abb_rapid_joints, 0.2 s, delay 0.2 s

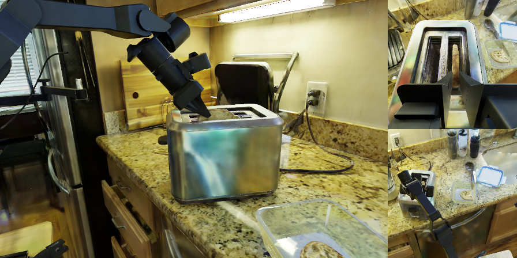R joints 13 123 123 -58 25 35, 532 48 204, 56 -31 -77, -48 -88 0, 10. Camera 202 -380 333, 54 78 -30, 82 -58 -3
MoveAbsJ [12.9,123.4,123.5,-58.1,25.0,34.6], vmax, fine, tool0;
g_MoveTo 10.3;

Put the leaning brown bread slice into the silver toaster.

MoveAbsJ [12.9,124.5,124.2,-59.0,24.8,35.6], vmax, fine, tool0;
